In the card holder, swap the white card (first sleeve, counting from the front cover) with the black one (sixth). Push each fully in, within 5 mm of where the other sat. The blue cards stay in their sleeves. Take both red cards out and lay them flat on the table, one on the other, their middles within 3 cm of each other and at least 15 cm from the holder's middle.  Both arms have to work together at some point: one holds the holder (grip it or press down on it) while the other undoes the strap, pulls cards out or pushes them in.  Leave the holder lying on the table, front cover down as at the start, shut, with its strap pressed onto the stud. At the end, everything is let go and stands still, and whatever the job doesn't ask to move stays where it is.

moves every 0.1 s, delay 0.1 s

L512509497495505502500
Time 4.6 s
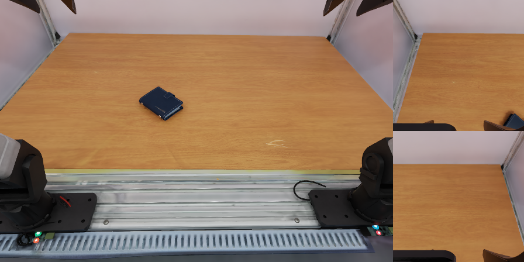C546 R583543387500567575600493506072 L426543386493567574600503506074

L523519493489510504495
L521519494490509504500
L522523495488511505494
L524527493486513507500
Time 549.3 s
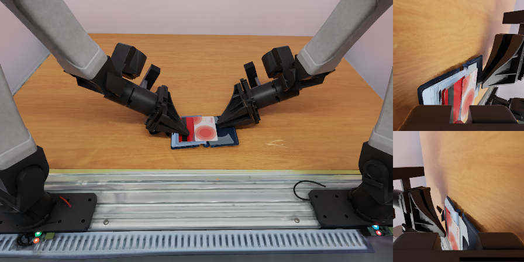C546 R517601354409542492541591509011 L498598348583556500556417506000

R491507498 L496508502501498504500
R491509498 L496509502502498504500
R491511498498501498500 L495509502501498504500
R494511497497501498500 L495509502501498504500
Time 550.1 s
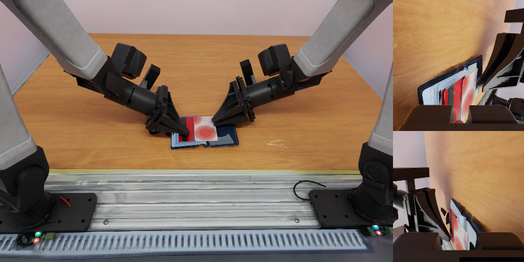C546 R513599355409540492539591511011 L498598348583556500556417506000

R498513497497500497500 L495509502501498504500
R498511498498500498500 L495509502501498504500
R498509498 L495509502501498504500
R499508498 L495509502501498504500
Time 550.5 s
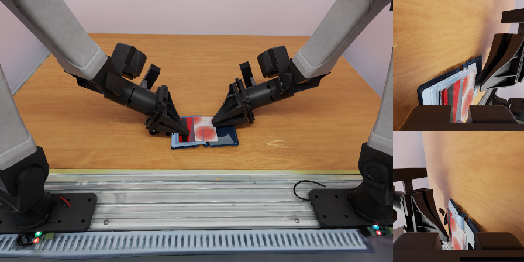C546 R513600354409540492539592509010 L498598348583556500556417506000

R499508498 L495509502501498504500
R499507499500500497495 L496509502501498504500
R499506499500500497495 L496509501501498504500
R499504499500500498496 L495509502501498504500
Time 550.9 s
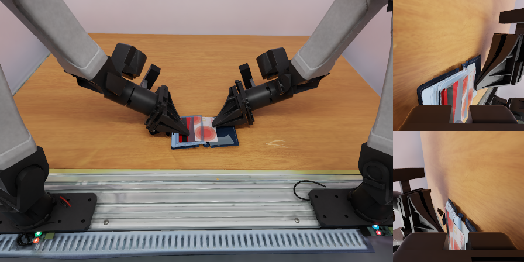C546 R513602354409541492540591508001 L498598348583556500556417506000

R499502500 L495509502501498504500
R500502500 L495509502501498504500
R500502500 L495509501501498504500
R499502500501500499505 L495509501501498504500
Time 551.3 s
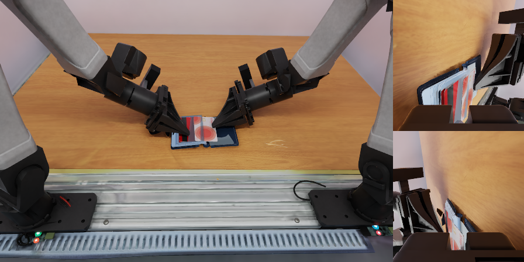C546 R513602354409541491540591507000 L498598348583556500556417506000

L495509501501498504500
L495509501501498504500
L495509501501498504500
L495509501501498504500
L495509501501498504500
L495509501501498504500
L495509501501498504500
L495509501501498504500
L495509501501498504500
L495509502501498504500
L495509501501498504500
L495509501501498504500
L495509501501498504500
L495509501501498504500
R503500500 L495509501501498504500
R505498500 L495509501501498504500
R507497500 L495509501501498504500
R509496501 L495509501501498504500
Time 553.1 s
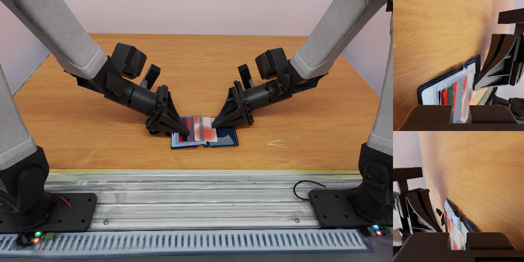C546 R513602354410542491541591507000 L498598348583556500556417506000

R510495501502500501514 L495509502501498504500
R512495502502500501506 L495509501501498504500
R513495503502501501505 L495509501501498504500
R513495504 L495510501501498504500
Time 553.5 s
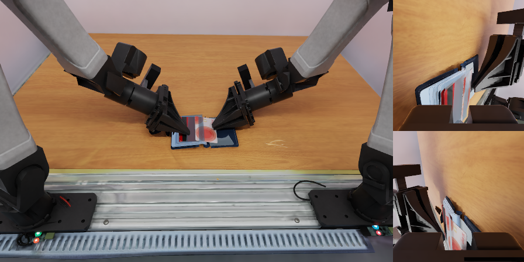C546 R514602353410543489542590507004 L498597348583556500556417506000

R510493505503501502509 L495510501501498504500
R510493506503502502509 L495510501501498504500
R508493507503502502510 L495510501501498504500
R508493507503503502507 L494511501501498505500
